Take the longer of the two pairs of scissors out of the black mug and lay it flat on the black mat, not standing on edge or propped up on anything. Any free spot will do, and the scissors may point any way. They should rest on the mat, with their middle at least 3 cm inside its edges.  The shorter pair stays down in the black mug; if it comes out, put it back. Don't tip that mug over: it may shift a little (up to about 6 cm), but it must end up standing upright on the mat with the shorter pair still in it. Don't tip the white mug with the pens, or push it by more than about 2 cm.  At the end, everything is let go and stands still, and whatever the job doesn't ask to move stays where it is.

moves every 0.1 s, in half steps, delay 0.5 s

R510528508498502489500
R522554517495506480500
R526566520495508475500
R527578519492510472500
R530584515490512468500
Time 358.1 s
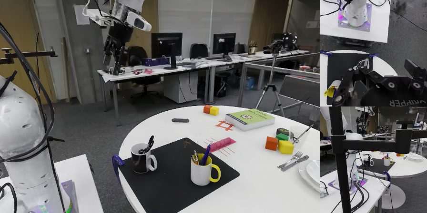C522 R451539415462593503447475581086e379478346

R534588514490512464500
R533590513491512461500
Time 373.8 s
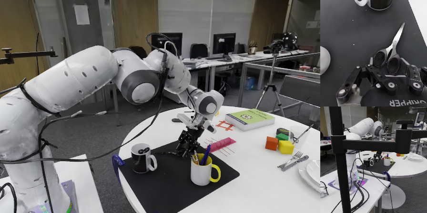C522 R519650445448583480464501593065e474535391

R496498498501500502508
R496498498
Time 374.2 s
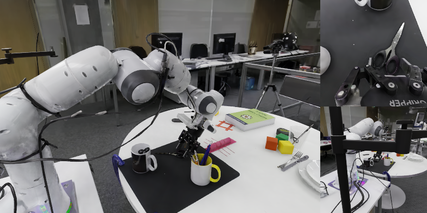C522 R519650445449583479464501593074e474535391

hold
hold
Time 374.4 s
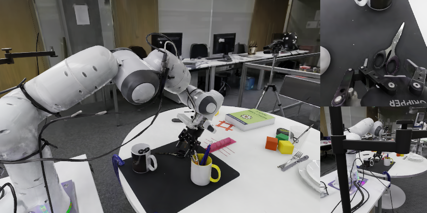C522 R519650445449583479464501593086e474535391

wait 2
R505470501
R509444504
R517402509
R521368511
R523354514
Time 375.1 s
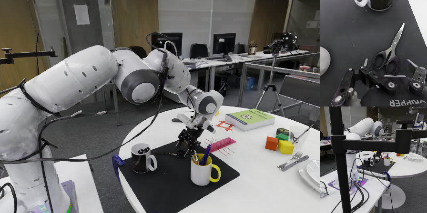C522 R518649445448583479464501593086e474535391

R525352515
R516400511
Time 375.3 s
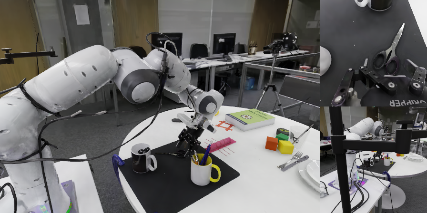C522 R519649445449583479464501593086e474535391

R509448511
R502488511
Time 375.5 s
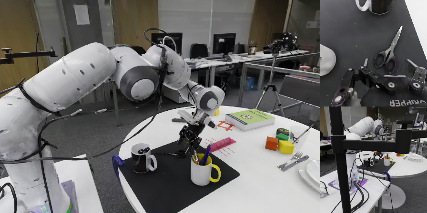C522 R520644445449584479464501593086e473532390

R499506510
R499510510
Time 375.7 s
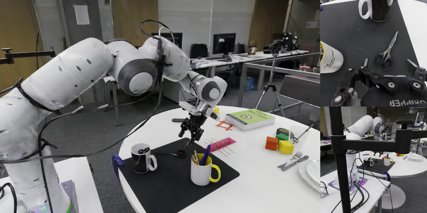C522 R522634445449584479464501593086e472528390

R499510510
R502508511
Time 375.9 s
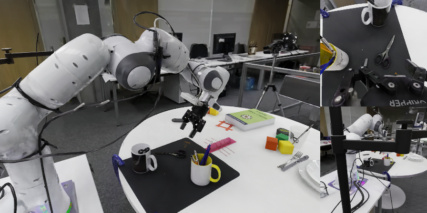C522 R523623446450584479464501593086e470524390

R505504509
R508502505
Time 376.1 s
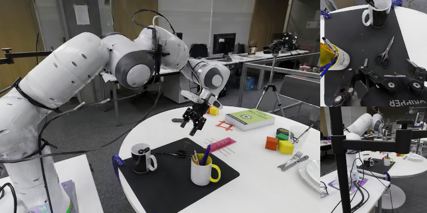C522 R524620446450584479464502593086e470523390

R507500503
R504498500
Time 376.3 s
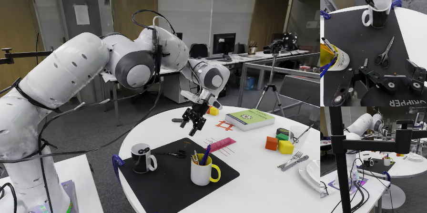C522 R523620446449584479464501593086e470524390

hold
hold
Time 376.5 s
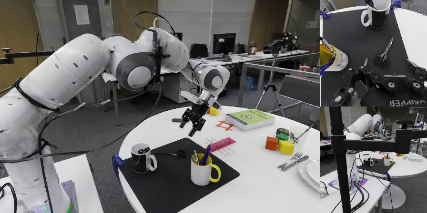C522 R523621446448583480464500593086e470525390

hold
hold
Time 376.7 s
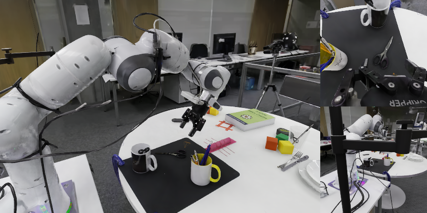C522 R523621447448583480464500593086e471526391

hold
hold
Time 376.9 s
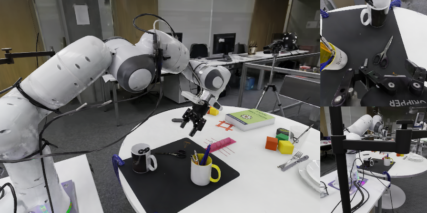C522 R524621447448583480464500593086e471526391

hold
hold
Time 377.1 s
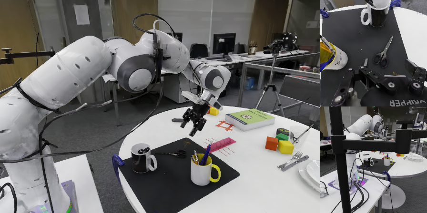C522 R524621447448583480464500593086e471526391

hold
hold
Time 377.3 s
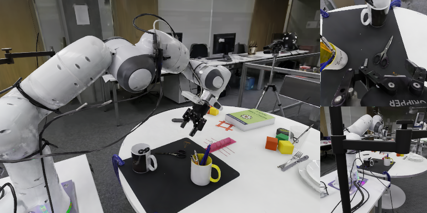C522 R524621447448583480464500593086e471526391

hold
hold
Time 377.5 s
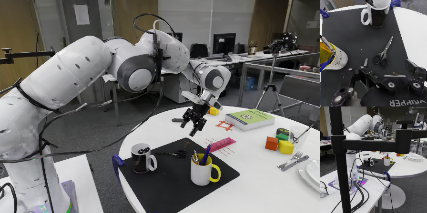C522 R524621447448583480464500593086e471526391

hold
hold
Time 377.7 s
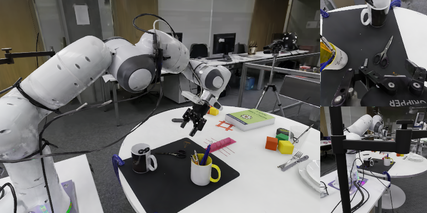C522 R524621447448583480464500593086e471526391

hold
hold
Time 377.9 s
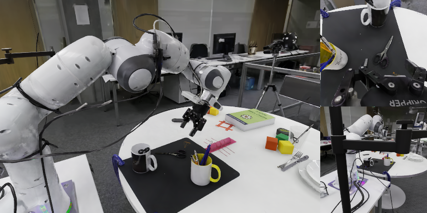C522 R524621447448583480464500593086e471526391

done
